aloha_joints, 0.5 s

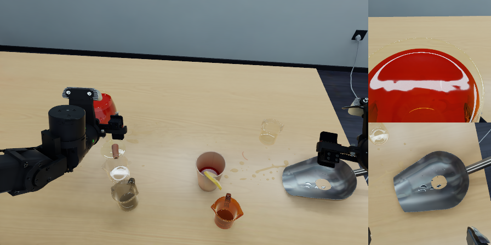R joints -10 64 66 -60 -1 0, 273 -353 195, 49 -8 -87, -18 -98 -1, 87. L joints -27 79 36 21 -26 -8, 394 194 149, 93 2 -36, 2 -100 -1, 78. Camera -30 -55 605, 68 6 -74, 9 -100 0
[-0.479, 1.374, 0.636, 0.366, -0.453, -0.148, 0.89, -0.183, 1.121, 1.151, -1.055, -0.009, -0.006, 0.99]

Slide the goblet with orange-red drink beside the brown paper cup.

[-0.661, 1.531, 0.803, 0.255, -0.790, -0.338, 0.62, -0.183, 1.121, 1.151, -1.055, -0.009, -0.006, 1.00]
